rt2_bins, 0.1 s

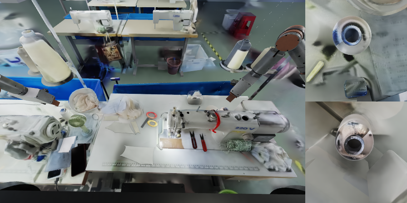R 582 -409 248, 8 7 -99, 62 -78 0, 72. L 571 570 186, 31 -5 -95, -16 -99 0, 69. Base. Head 0 50. Camera 156 4 716, 63 1 -78, 1 -100 0

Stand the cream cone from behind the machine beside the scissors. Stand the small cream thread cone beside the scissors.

0 128 128 124 126 130 126 2 129 129 125 128 128 128 12 128 128 128 128 128
